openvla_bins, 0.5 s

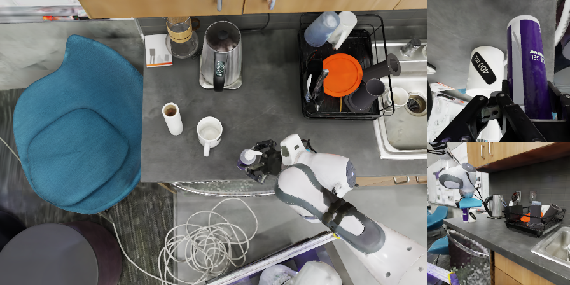R 103 52 989, -67 -7 74, -33 92 -21, 48. Camera 1107, 0 -24 -97

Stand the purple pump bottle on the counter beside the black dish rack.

232 101 131 128 136 160 24
